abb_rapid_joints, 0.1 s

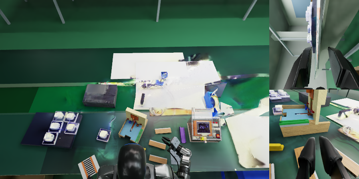R joints 9 -31 -25 -6 24 -2 71, 230 -192 126, 62 76 -18, 78 -62 5, 8. L joints 27 5 25 49 80 -20 79, 19 300 0, 87 50 -1, -1 -1 -100, 26. Camera -97 -6 1178, 57 0 -82, -1 -100 -1
T_ROB_R: MoveAbsJ [8.5,-31.0,-25.4,-5.6,23.6,-2.4,70.6], vmax, fine, tool0;
T_ROB_R: g_MoveTo 8.0;
T_ROB_L: MoveAbsJ [27.4,5.2,25.3,48.6,80.1,-20.4,79.2], vmax, fine, tool0;
T_ROB_L: g_MoveTo 25.6;

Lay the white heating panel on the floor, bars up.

T_ROB_R: g_MoveTo 8.4;
T_ROB_L: MoveAbsJ [27.1,5.6,25.8,48.4,79.7,-20.2,78.9], vmax, fine, tool0;
T_ROB_L: g_MoveTo 21.4;
